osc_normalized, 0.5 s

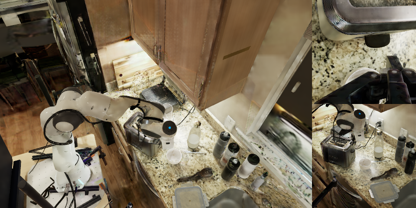R 559 -52 241, 10 43 -90, 84 44 30, 0. Camera 258 -706 1340, 24 63 -74, 93 -36 0

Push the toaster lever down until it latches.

[-0.021, 0.173, -0.317, 0.052, 0.015, -0.002, 1.00]
